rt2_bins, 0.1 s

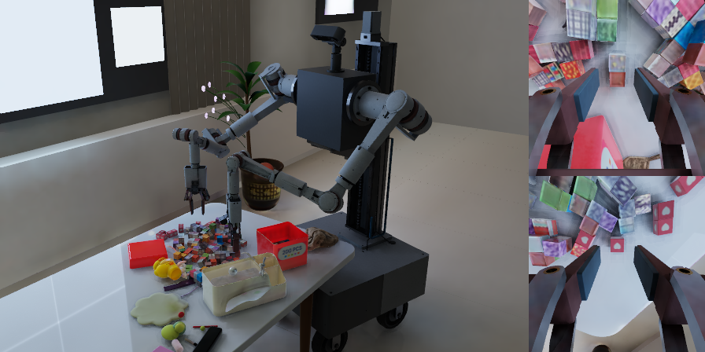R 498 -239 72, 0 0 -100, 80 -60 0, 37. L 499 57 45, -1 -1 -100, -36 -93 1, 39. Camera 1330 1483 915, -52 -78 -34, -83 56 0

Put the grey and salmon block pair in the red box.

0 128 128 128 128 128 128 132 128 128 124 128 128 128 131
